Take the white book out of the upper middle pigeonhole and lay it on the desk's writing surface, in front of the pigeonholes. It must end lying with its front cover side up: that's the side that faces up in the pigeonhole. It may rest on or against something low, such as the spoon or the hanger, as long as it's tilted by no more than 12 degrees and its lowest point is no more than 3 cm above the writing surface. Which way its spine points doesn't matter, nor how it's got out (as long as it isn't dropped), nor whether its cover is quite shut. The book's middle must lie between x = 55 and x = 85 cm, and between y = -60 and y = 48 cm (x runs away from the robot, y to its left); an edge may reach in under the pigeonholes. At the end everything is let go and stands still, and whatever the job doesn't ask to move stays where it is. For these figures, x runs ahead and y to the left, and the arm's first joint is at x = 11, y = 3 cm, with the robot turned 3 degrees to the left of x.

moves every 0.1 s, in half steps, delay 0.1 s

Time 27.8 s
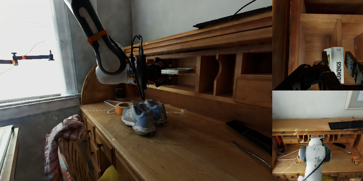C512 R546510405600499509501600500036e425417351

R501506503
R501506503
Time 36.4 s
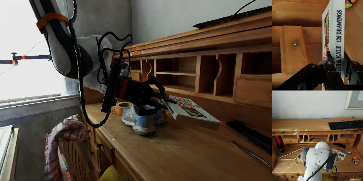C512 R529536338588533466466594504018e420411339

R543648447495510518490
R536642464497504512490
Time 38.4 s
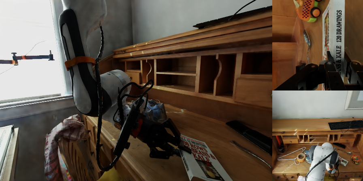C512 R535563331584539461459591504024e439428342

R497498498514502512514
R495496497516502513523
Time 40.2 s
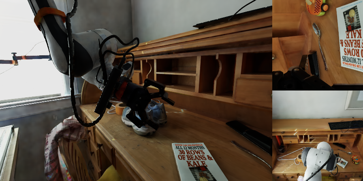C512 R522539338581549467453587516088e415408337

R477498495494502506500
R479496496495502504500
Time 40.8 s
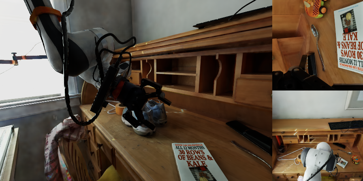C512 R520539338580550466452586514088e413407337

R498496499
hold
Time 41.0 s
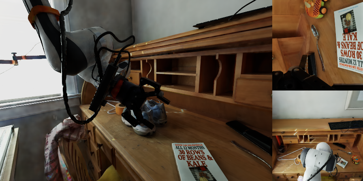C512 R519538338580550466452586514088e413407337

hold
R503502499
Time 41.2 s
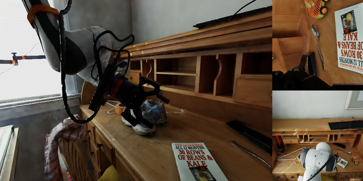C512 R519538338580550466452586514088e412407337

R503502499
R503502499
R504502498
R502502497
R502502497
R503502499
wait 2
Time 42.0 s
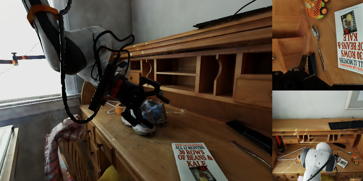C512 R519538338580550466452586514088e412407337

hold
hold
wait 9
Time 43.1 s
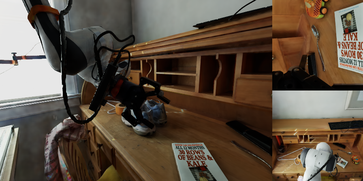C512 R519538338580550466452586514088e412407337

done
